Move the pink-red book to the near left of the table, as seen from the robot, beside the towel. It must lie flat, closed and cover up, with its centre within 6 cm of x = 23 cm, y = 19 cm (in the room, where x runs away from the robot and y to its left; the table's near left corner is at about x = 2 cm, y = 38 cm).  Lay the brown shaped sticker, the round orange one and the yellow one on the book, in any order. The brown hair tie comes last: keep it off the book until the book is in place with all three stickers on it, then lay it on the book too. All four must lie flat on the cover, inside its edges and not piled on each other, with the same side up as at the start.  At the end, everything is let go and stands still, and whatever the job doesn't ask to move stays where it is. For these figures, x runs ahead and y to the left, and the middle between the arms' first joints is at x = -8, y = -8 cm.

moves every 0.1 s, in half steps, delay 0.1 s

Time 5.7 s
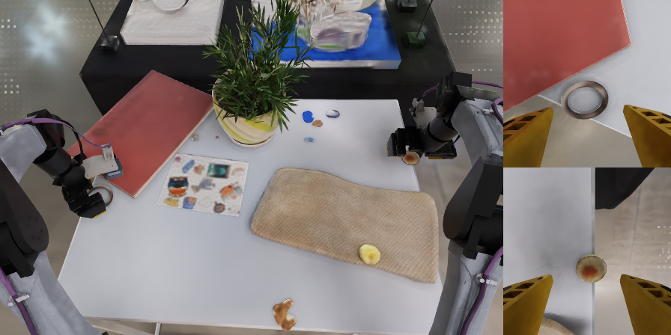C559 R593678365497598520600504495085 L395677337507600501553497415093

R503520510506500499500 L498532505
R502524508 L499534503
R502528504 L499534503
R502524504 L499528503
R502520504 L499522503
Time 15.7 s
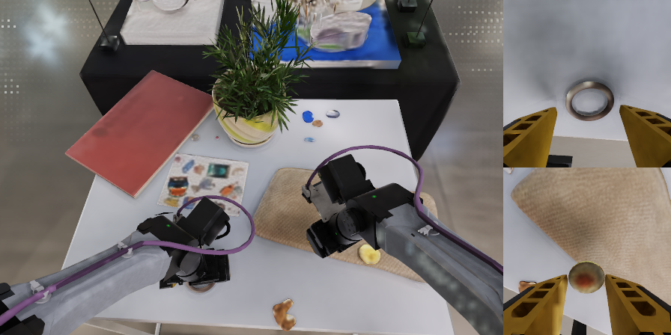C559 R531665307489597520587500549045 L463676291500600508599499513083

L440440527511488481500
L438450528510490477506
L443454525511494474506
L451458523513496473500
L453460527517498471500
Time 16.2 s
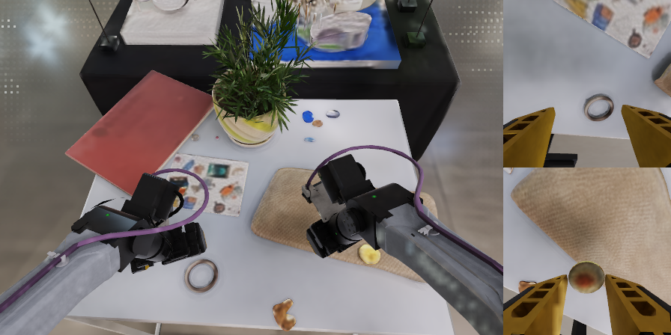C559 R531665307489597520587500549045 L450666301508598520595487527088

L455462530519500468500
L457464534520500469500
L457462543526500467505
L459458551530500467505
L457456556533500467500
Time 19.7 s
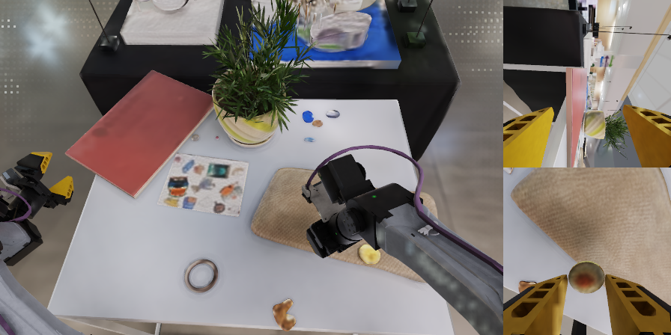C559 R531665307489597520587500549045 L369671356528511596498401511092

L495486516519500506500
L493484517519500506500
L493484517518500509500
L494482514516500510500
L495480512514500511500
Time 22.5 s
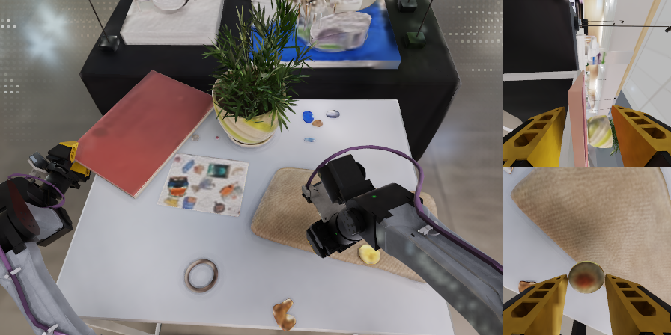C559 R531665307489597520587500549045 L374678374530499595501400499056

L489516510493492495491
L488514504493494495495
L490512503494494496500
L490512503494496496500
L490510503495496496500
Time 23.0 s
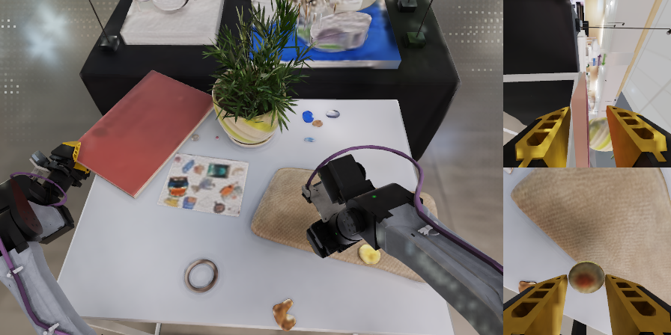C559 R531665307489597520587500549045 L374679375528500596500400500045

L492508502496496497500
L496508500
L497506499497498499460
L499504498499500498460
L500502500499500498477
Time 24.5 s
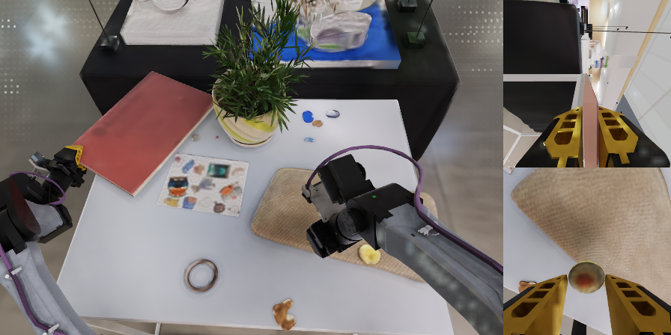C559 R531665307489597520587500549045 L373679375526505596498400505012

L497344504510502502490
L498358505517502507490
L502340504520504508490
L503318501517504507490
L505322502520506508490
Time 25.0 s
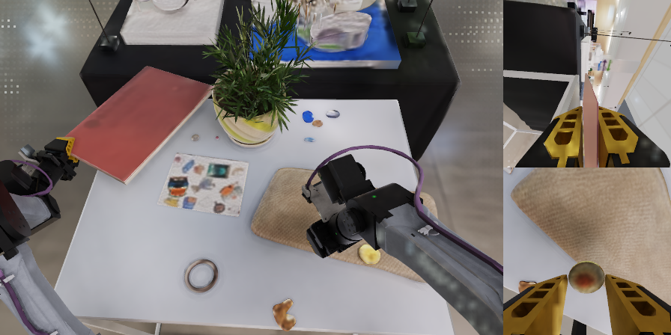C559 R531665307489597520587500549045 L372670376524510597494401512012

L505328502524506512490
L507316501526506511490
L508348498521506510490
L508358498521506510490
L508328498524506512490
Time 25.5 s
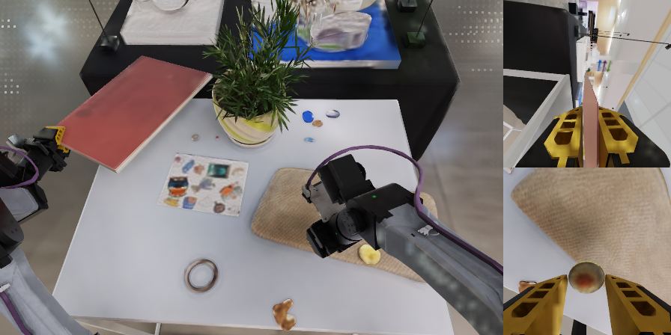C559 R531665307489597520587500549045 L372660376524511597493401513012

L508334498524506512490
L509338500527506513490
L509348500531508516490
L509322500530508514490
L509328500528508515490
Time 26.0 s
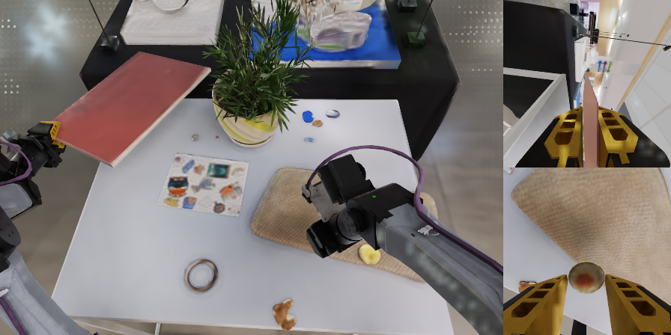C559 R531665307489597520587500549045 L372655376523512596492401515012

L509328500530508514490
L507330501533508517490
L507342501532508518490
L509350500531508516490
L509350500531508516490
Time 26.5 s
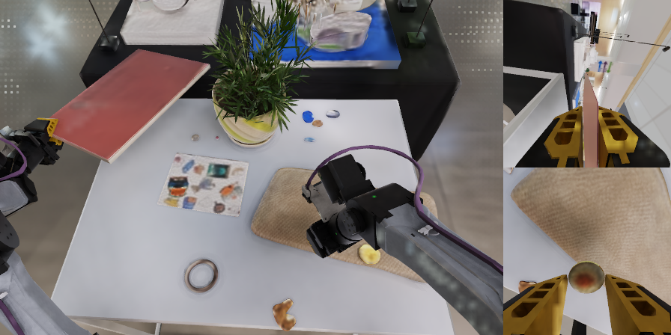C559 R531665307489597520587500549045 L371652376523513596491402516012

L511356499531508516490
L512374496527508513490
L511410495522506511490
L507450496513504507490
L502488499505500504490
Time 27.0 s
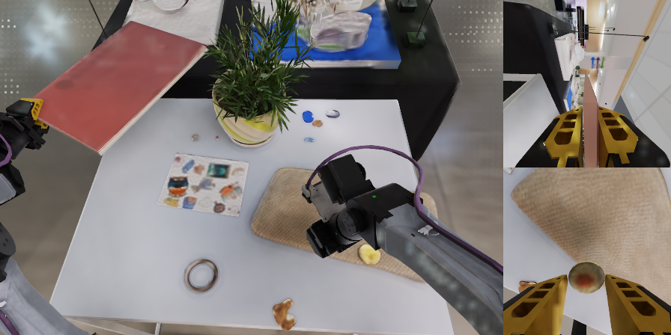C559 R531665307489597520587500549045 L373634376527502596498400503012

L494510501
L492516502497494499490
L492514502497494499490
L492514502497494499490
L492514502
L494514501
L494514501
L496514500
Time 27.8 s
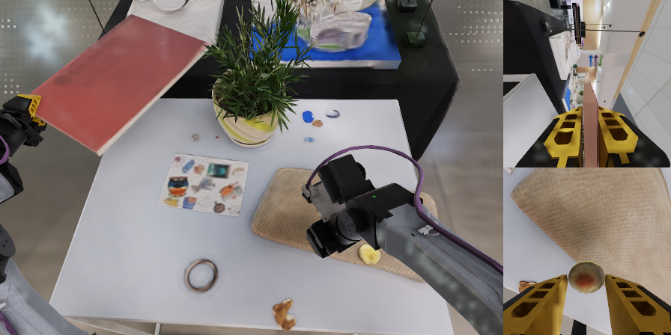C559 R531665307489597520587500549045 L373632376528501596499400501012

L497514499
L500514500
L500514500
L502514499
L502514499
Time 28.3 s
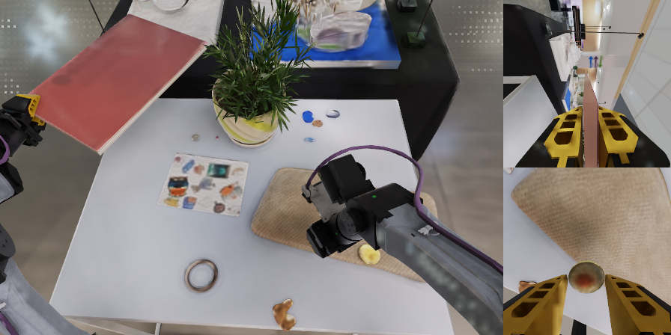C559 R531665307489597520587500549045 L373632376527501596499400501012

L502512499
L485506476493500499490
L470500455492500502490
L458492436488502504490
L445472420489502505490
L448450412490504507490
L476444436495510507490
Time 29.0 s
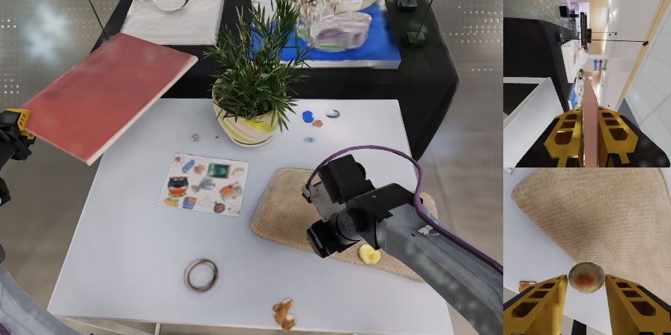C559 R531665307489597520587500549045 L364636369522508597500400508012

L492448437494516505490
L497458434493518504490
L497460434492520502490
L495448421493520504490
L495438412494522505490
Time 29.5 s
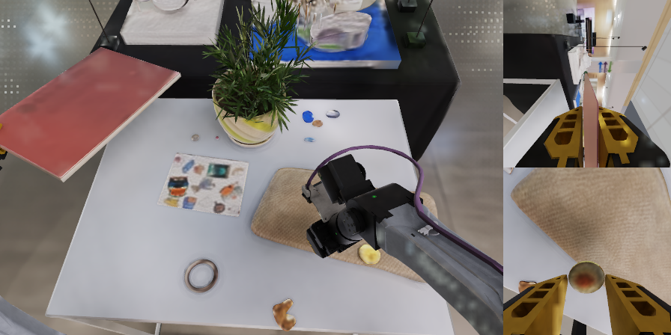C559 R531665307489597520587500549045 L356634357520515597504401514012

L505432414494524505490
L518432417496528502490
L547440422496532497490
L572448425498538492490
L586450431501540488490
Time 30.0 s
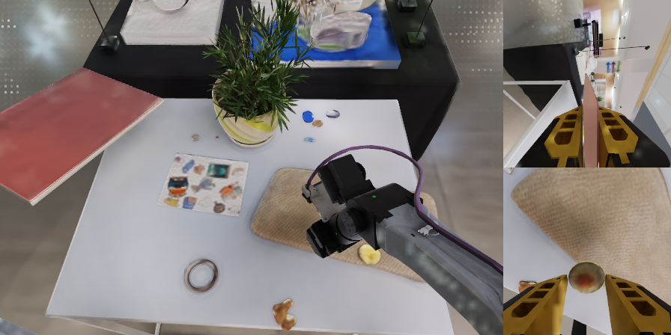C559 R531665307489597520587500549045 L348630343518525595514403522012

L592446434503540485490
L598440436509540482490
L604434435511538478490
L614430437514538475490
L621424438517538471490
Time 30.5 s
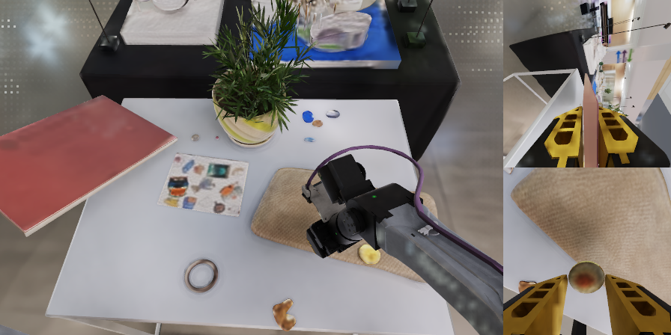C559 R531665307489597520587500549045 L355631334527535590523407529012

L623420441518536470490
L618418446520532465490
L608416451521526462490
L596414459521522458490
L585412465523516457490
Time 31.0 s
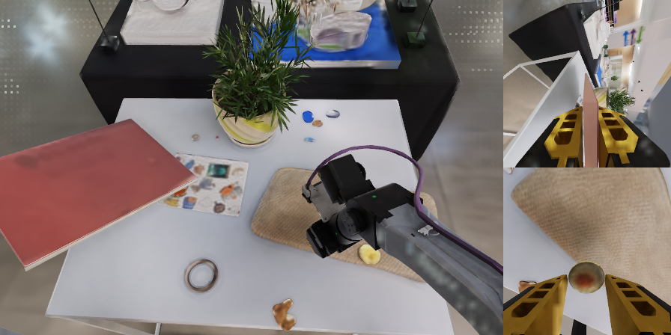C559 R531665307489597520587500549045 L367631327539541583534410528012

L578414469522512455490
L574416473520508451490
L570416475519506450490
L567414477519504450490
L567414477518502448490
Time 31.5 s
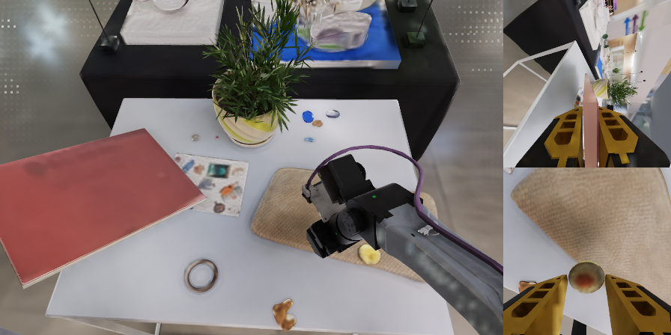C559 R531665307489597520587500549045 L372630324545541579539411525012

L565412478518500448490
L558414481515498447490
L554416483515496447490
L550420488515496445490
L548422489515494445490
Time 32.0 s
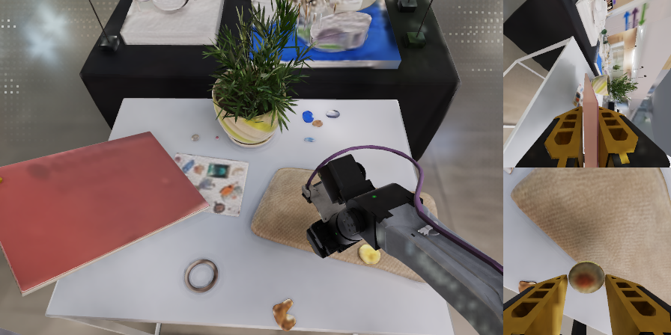C559 R531665307489597520587500549045 L375629322547541578541412522012

L548422489514494443490
L548422489514494443490
L546424490514494443490
L545428491513496446490
L540436495512496449490
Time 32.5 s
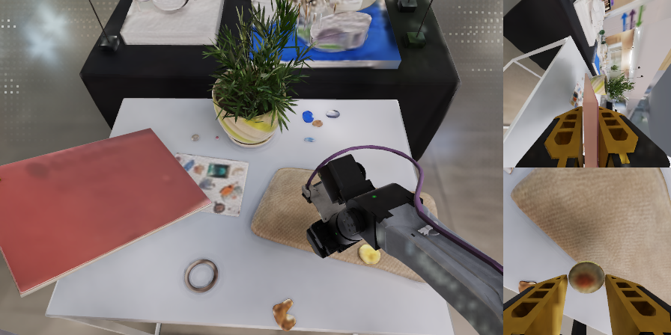C559 R531665307489597520587500549045 L376627321548539579538410521012

L536446495510496454490
L530456498508496458490
L525464496506496463490
L521472496504496469490
L519478497501498475490
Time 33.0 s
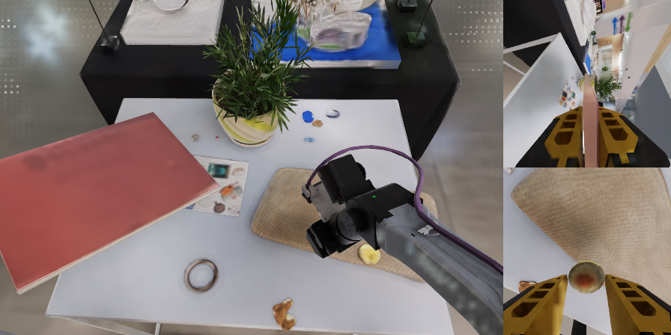C559 R531665307489597520587500549045 L379621321551530581527405517012

L514486497499498480490
L512492496497500486490
L508498498497500490490
L504502498
L502504499
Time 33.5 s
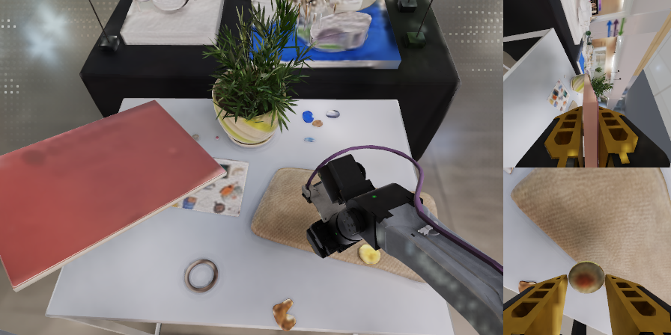C559 R531665307489597520587500549045 L381619321553524582518403517012

L500506500
L500506500
L498506501
L498506501
L500506500
L498506501
L498526501
L498548501
L498578501
L498602501
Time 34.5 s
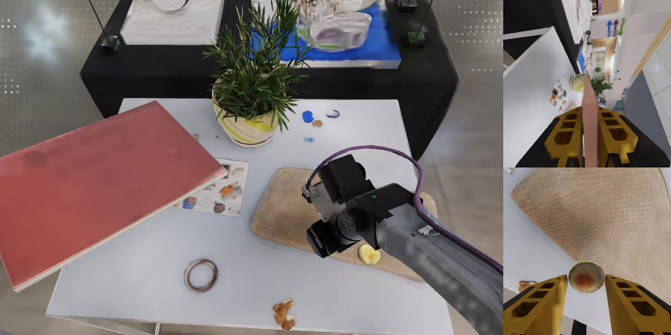C559 R531665307489597520587500549045 L381620321553523581516403517012

L493594504501500506490
L489598505502500508490
L488606506502500508490
L489602505
L489610505
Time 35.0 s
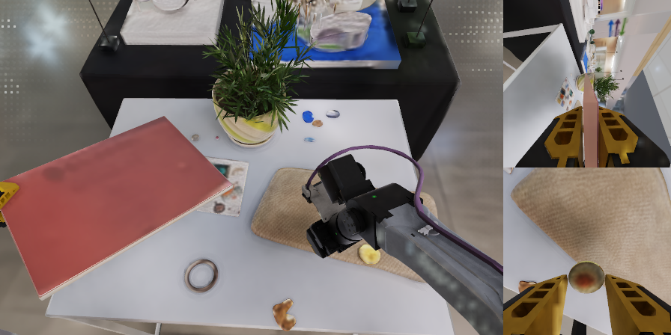C559 R531665307489597520587500549045 L382634320553523581516403517012

L489610505
L493602504
L495590503
L495574503
L496562502
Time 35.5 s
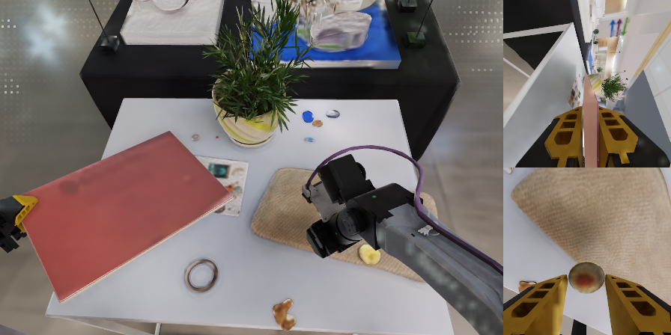C559 R531665307489597520587500549045 L381648320553523581517403517012

L498556501
L502548499497500499540
L502540499497500499540
L503542496496502505540
L503548496495504512540
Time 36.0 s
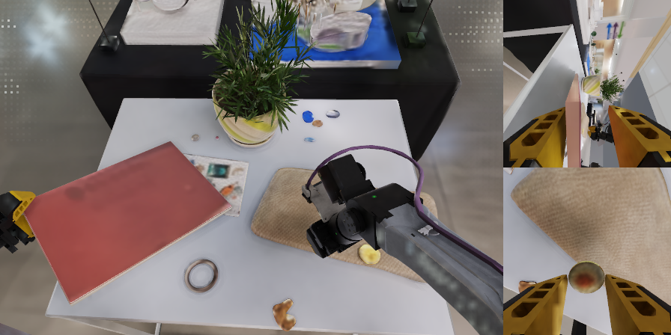C559 R531665307489597520587500549045 L381650321553519583512402515054

L502554495492504515537
L502556495491506518517
L500552496492506520500
L495542498495506521500
L495532498498504521500
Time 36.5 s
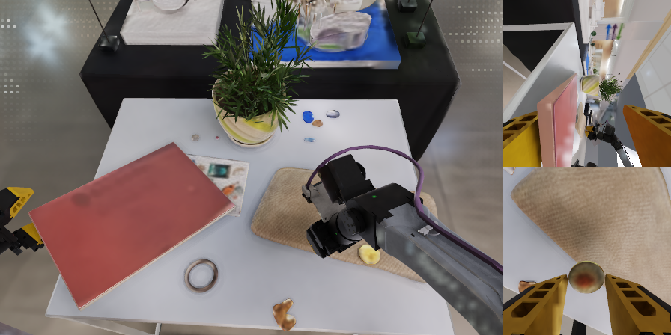C559 R531665307489597520587500549045 L382653321553518583508402516093

L496522500498504519500
R473500505 L496532500498502514500
R447500507502498504500 L495542503501502511500
R422500511 L496550502501502506500
R407500521505500504500 L496552502
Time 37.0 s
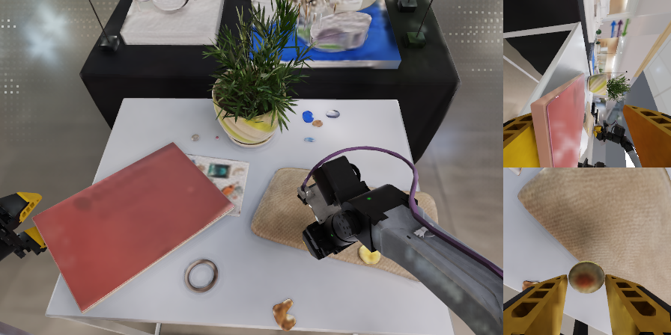C559 R527665306488597519586501551045 L381659320553523582516403517093

R408502527506502504500 L498544501
R407502530508504503500 L500538500
R406500532511504503500 L502538499
R406500535511504503500 L502540499
R404500536512504505500 L502542499
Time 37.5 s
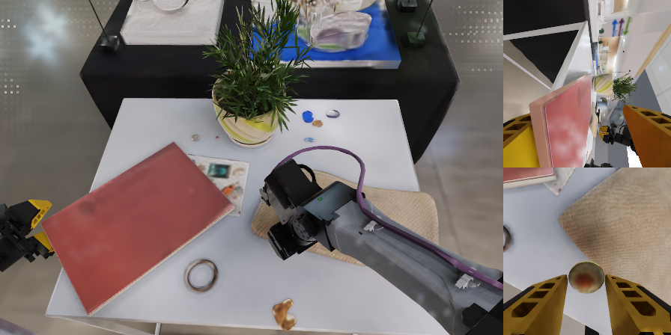C559 R510665306486597519584501554045 L381667321553524581517403517093

R402500537512506505500 L500542500
R403502534512504505500 L500540500
R400502533512504505500 L502534499
R401504531511504503500 L502528499
R401504531511504503500 L502528499
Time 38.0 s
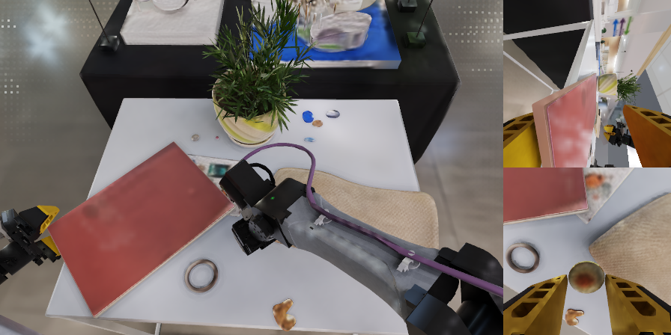C559 R492665309484596522583501556045 L381674321553524581518403517093

R402506528509504504500 L502524499
R406510526508504503500 L502520499
R411512523507504501500 L504514498
R411514519506502499500 L497512490
R413516515 L493510481
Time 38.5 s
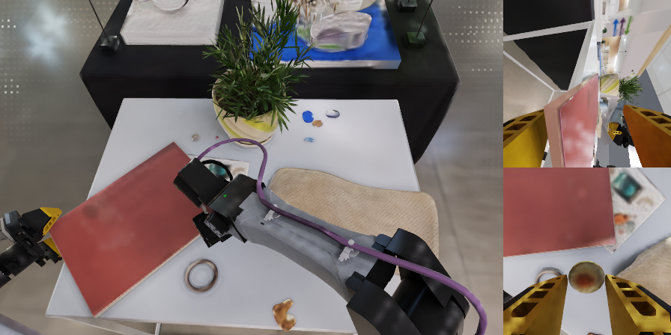C559 R473664314479594527582502557045 L381676321553524581519403516093

R417518514503502496500 L486508473
R418520511503502496500 L475502461
R420524510503502496500 L471498452
R421526509504502494500 L474500446495500496500
R423540508504502494500 L483496446492502493500
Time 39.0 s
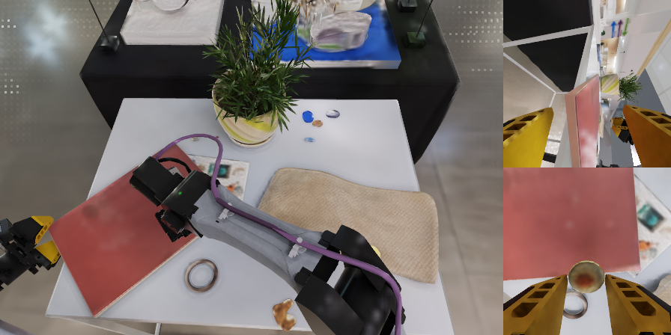C559 R454663317475592530581503558045 L376677316551522583520403514093

R427556506504502494500 L489492447491506491500
R445560503501502493500 L496488457491508491500
R471568501500502491500 L502472470488508508500
R492570502500504491500 L513456477485510523500
R499562503501504493500 L514440484483510538500
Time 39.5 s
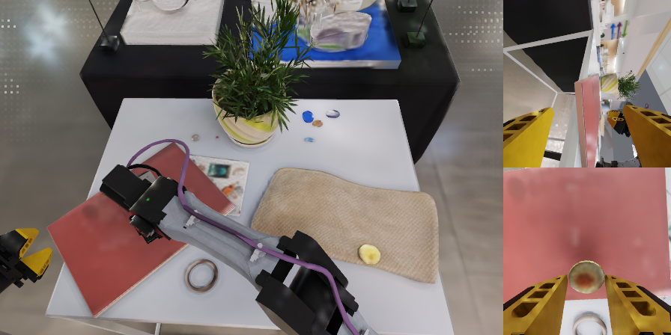C559 R442668317475592531580502560045 L372676309550523583521403514093

R499564503502504495500 L503426492484510551500
R497566504502504495500 L497430495484508556500
R496560505 L502444495483508554500
R490548507 L517456494479510551500
R492546506 L525460492479510551500
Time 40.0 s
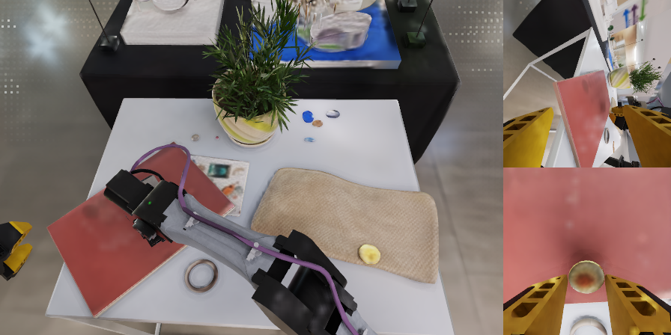C559 R443672317477592530581501559045 L373662307543541580551415516093

R492544506504502498514 L519474493481508537500
R494544505503502496514 L506488495485504523500
R493544504501502497509 L497504495488500511500
R494542505 L497506495490498507500
R495538503 L498504496491498505500
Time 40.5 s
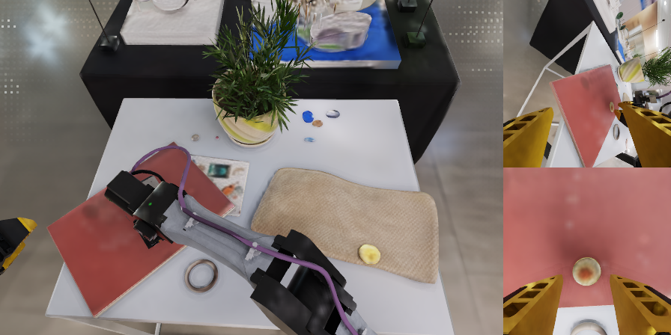C559 R443674317477592531581501559057 L376658307538553576565427518093

R496524502 L500502496493498504500
R496494500 L499498498496500505500
R497470499 L502494499
R497444499 L530486493495508516500
R498416501 L556480487492516529500
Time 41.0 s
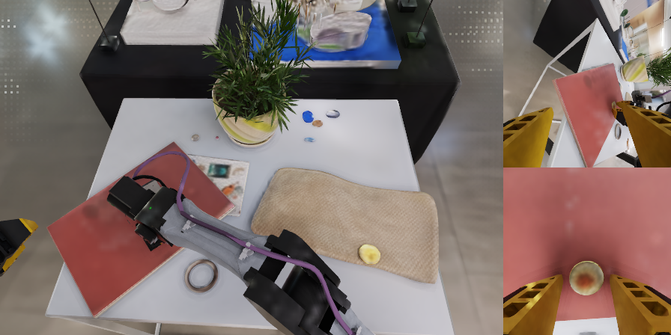C559 R442677318478592531581500559057 L376658306537556574567429521093

R500422500 L552484487493514526500
R538454491497506495500 L553494486494516523500
R578490480493510490500 L556510482492518520500
R604490475491514491500 L576520477489522517500
R570448496500514504500 L556512482493518517500
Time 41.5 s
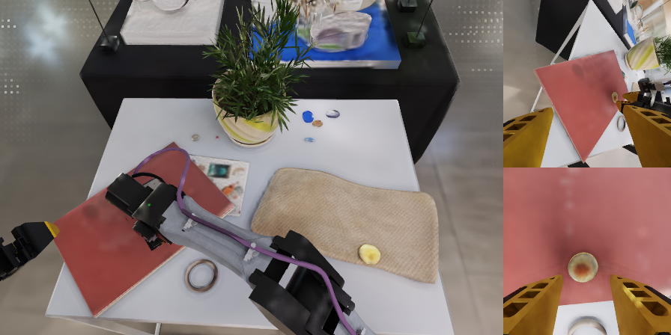C559 R448676315484594528582497557057 L389656303536565567577439517093

R550414515508516516500 L554508483493518517494
R560424516508518516500 L560512480493520517494
R581442505503518510500 L577514478491524518500
R563444508503516510500 L558510481492518515500
R557442511506516512500 L556510482492518515500
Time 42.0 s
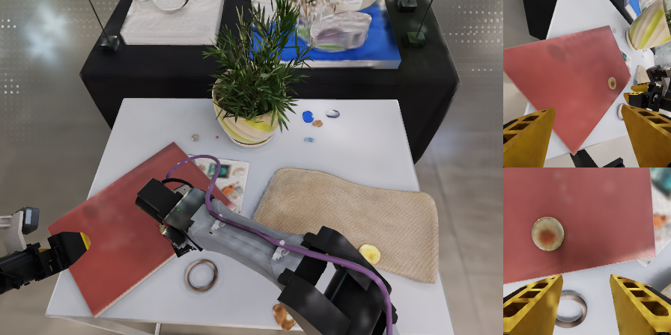C559 R462674312488595528587497550057 L404657299537572559585448509087

R563444508506516512500 L560514480489516514500
R581448501503516510500 L578516476488518515500
R561444509505514511500 L555512481490512512500
R561446509505516511506 L552510482490510512500
R564450503504516512506 L555514481488512511500
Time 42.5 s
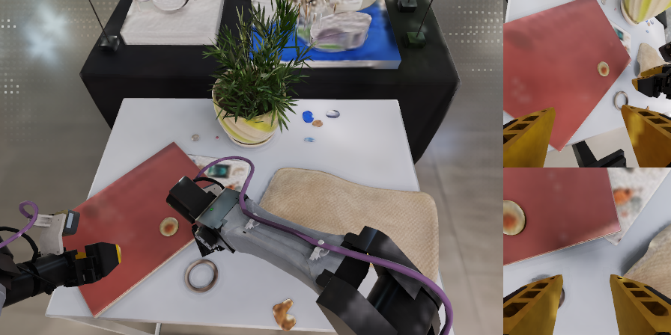C559 R476672311490595528591498542058 L418658296537578551591458499087

R581456496502516508500 L576518477485516514500
R564454503502514508500 L553512481488510511500
R563454504503514510500 L551514481486506512493
R567458499503514510500 L554516479484506513493
R583462491499516507500 L573518476483512515500
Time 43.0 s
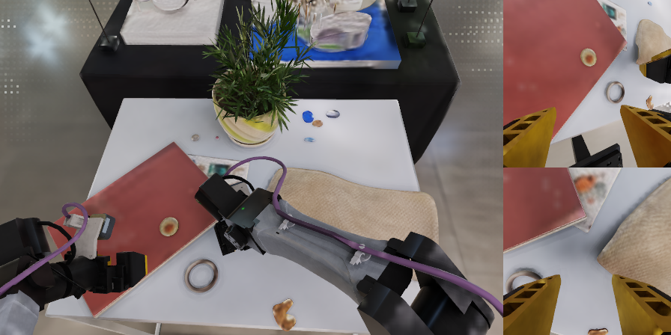C559 R489671310492596528594498533063 L432659292536583542593466488083

R563460497502514508500 L548512484488504511500
R562460497502514508500 L543514487487498514500
R568466492500514509500 L547516487486498516500
R583468486499514507500 L566516484488508520500
R566468493499512507500 L543510496492500515500
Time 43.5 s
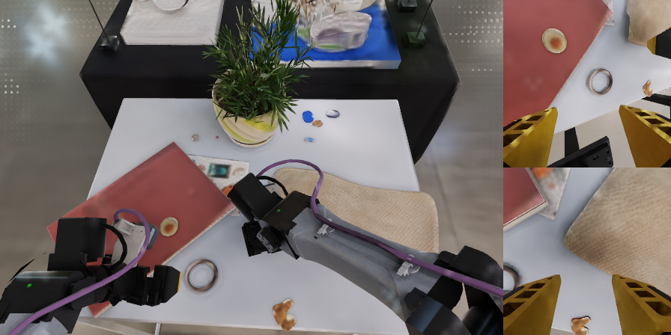C559 R504670309496596528597497524063 L448661286534589529593472475081

R561468491500510509500 L539508502495494516500
R563472488497510508500 L546508506496496518500
R582476480496512506500 L569506503495506521500
R562474486497508508500 L552500514499500516500
R562476481496506506505 L555492523503498514494
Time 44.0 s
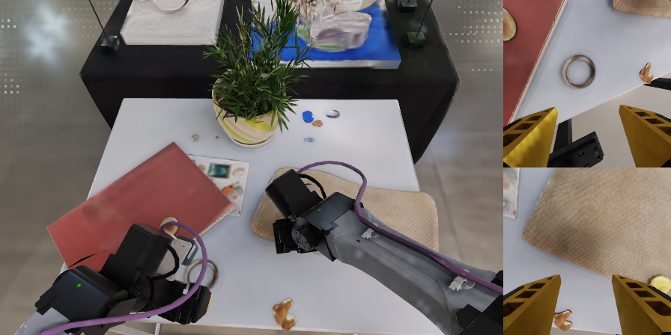C559 R519669308499596528599498511063 L461665279527595516592479466081

R566482480496504506505 L565490525505500513494
R579486475494506505500 L585492517503506514500
R563484479496504505500 L569492521505502509500
R559484479496504506500 L566496520505502509500
R564490476494504505500 L572500517504504512500
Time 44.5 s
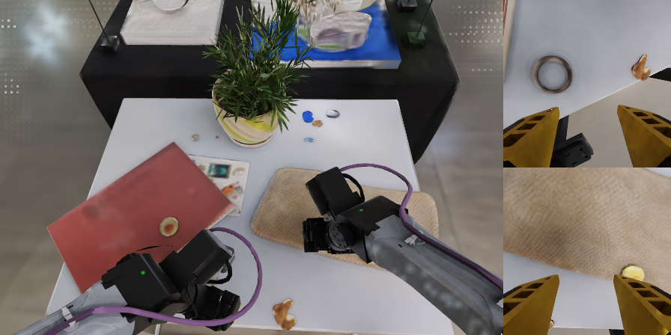C559 R534669307502596527600498501067 L473666276519598510590487459076

R576494472494506505500 L590504510501512515500
R561490478496504505500 L573504512503508510500
R555490476496502506500 L572506513503508510500
R561492478496502506500 L573508510502508512500
R569496476495504507500 L585512503499514516500
